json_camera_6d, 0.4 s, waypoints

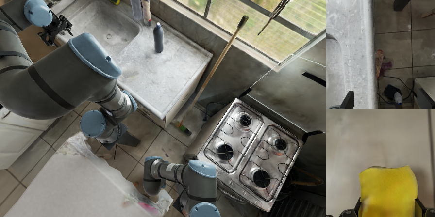R -55 605 1658, 18 39 90, -59 78 -22, 68. L -498 -343 803, -1 25 97, -63 75 -20, 88. Camera 1821, 0 -27 -96
{"right": {"position": [-0.055, 0.605, 1.658], "rotation": [0.788, 0.493, -0.368, -0.590, 0.776, -0.224], "gripper": 0.068}, "left": {"position": [-0.498, -0.343, 0.803], "rotation": [0.773, 0.616, -0.151, -0.634, 0.746, -0.204], "gripper": 0.088}}

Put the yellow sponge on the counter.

{"right": {"position": [-0.032, 0.539, 1.543], "rotation": [0.449, 0.596, -0.666, -0.851, 0.511, -0.117], "gripper": 0.028}, "left": {"position": [-0.498, -0.343, 0.803], "rotation": [0.773, 0.617, -0.150, -0.634, 0.746, -0.204], "gripper": 0.088}}
